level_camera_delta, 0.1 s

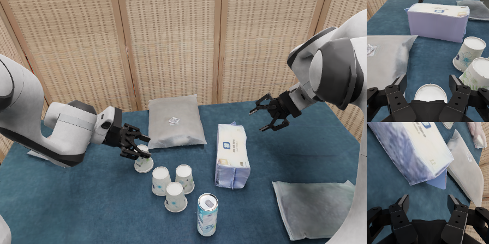R 260 667 753, -73 68 7, -52 -61 60, 62. L -148 679 640, 81 58 10, 13 0 -99, 68. Camera 771, -2 66 75, 100 3 0

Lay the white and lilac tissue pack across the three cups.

R500500501500500500499 L514451486494496504488
